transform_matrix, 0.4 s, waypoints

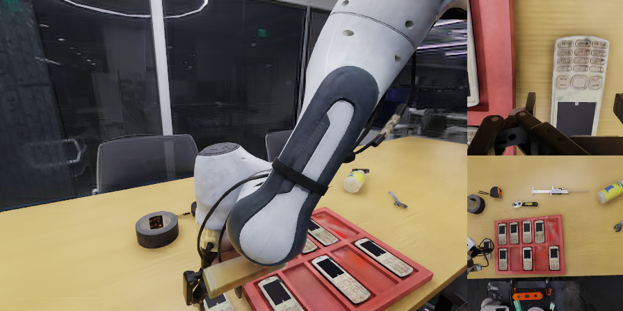R 405 331 23, -1 1 -100, -3 100 1, 79. Camera 67 458 473, 86 -40 -31, -42 -91 0
matrix: -1.000 -0.028 -0.006 0.405 -0.028 1.000 0.009 0.331 0.005 0.009 -1.000 0.023; gripper: 0.079

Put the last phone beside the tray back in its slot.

matrix: -1.000 -0.025 -0.007 0.407 -0.025 1.000 0.005 0.335 0.007 0.005 -1.000 0.021
